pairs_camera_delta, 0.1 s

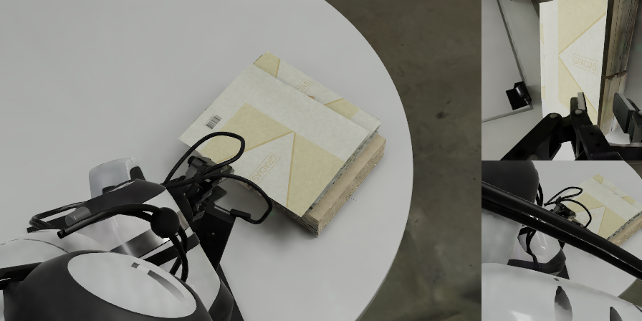R -27 28 1073, 52 -30 80, -30 81 50, 34. Camera 1032, 0 -55 -84

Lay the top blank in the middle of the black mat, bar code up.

position x=+2 y=+0 z=+1 rotation rx=+0.0 ry=+0.1 rz=+0.0 grip=+1
